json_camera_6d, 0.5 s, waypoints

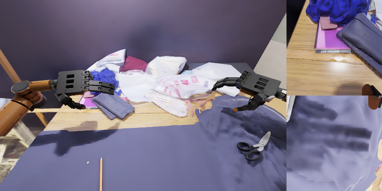R 490 32 685, -11 71 69, 16 70 -69, 131, tips -97 -54 163, -165 -191 134, -142 -215 130, -37 -90 42, -19 -109 35. L -299 22 711, 10 59 80, 71 -61 36, 151, tips -95 46 167, -184 208 114, -160 232 110, -37 91 43, -18 109 35. Base. Camera 600, 0 -80 -60
{"right": {"position": [0.490, 0.032, 0.685], "rotation": [0.981, -0.030, 0.190, 0.156, 0.702, -0.695], "gripper": 0.131, "thumb": [-0.097, -0.054, 0.163], "index": [-0.165, -0.191, 0.134], "middle": [-0.142, -0.215, 0.130], "ring": [-0.037, -0.090, 0.042], "little": [-0.019, -0.109, 0.035]}, "left": {"position": [-0.299, 0.022, 0.711], "rotation": [-0.697, -0.535, 0.477, 0.710, -0.607, 0.357], "gripper": 0.151, "thumb": [-0.095, 0.046, 0.167], "index": [-0.184, 0.208, 0.114], "middle": [-0.160, 0.232, 0.110], "ring": [-0.037, 0.091, 0.043], "little": [-0.018, 0.109, 0.035]}, "base": [0.000, 0.000, 0.000]}

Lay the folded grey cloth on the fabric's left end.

{"right": {"position": [0.490, 0.032, 0.685], "rotation": [0.982, -0.028, 0.189, 0.154, 0.702, -0.695], "gripper": 0.130, "thumb": [-0.097, -0.054, 0.163], "index": [-0.165, -0.191, 0.134], "middle": [-0.142, -0.215, 0.129], "ring": [-0.037, -0.090, 0.043], "little": [-0.019, -0.109, 0.035]}, "left": {"position": [-0.243, 0.010, 0.746], "rotation": [-0.834, -0.340, 0.434, 0.552, -0.521, 0.651], "gripper": 0.151, "thumb": [-0.095, 0.046, 0.167], "index": [-0.184, 0.208, 0.114], "middle": [-0.160, 0.232, 0.110], "ring": [-0.037, 0.091, 0.043], "little": [-0.018, 0.109, 0.035]}, "base": [0.000, 0.000, -0.001]}
